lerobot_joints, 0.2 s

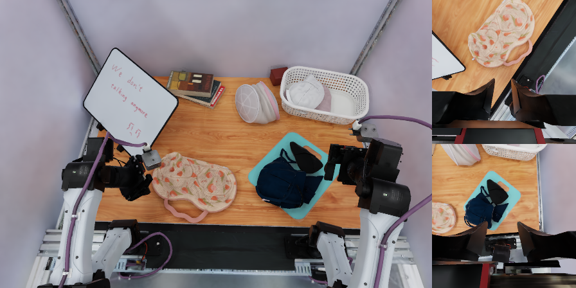R joints -15 41 65 -67 -8 -7, 174 -333 251, 73 -6 -68, -8 -100 0, 76. L joints 2 46 58 -80 34 55, 136 240 190, 32 -55 -77, -86 -51 1, 37. Camera -172 12 955, 51 2 -86, 2 -100 -1
{"right_j1.pos": -14.7, "right_j2.pos": 41.0, "right_j3.pos": 64.9, "right_j4.pos": -67.1, "right_j5.pos": -7.8, "right_j6.pos": -7.0, "right_grip.pos": 90, "left_j1.pos": 2.4, "left_j2.pos": 46.3, "left_j3.pos": 57.6, "left_j4.pos": -79.9, "left_j5.pos": 34.0, "left_j6.pos": 55.3, "left_grip.pos": 44}

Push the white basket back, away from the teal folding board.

{"right_j1.pos": -14.8, "right_j2.pos": 41.1, "right_j3.pos": 64.8, "right_j4.pos": -67.5, "right_j5.pos": -8.1, "right_j6.pos": -7.1, "right_grip.pos": 91, "left_j1.pos": 2.4, "left_j2.pos": 46.3, "left_j3.pos": 57.6, "left_j4.pos": -79.9, "left_j5.pos": 34.0, "left_j6.pos": 55.3, "left_grip.pos": 45}
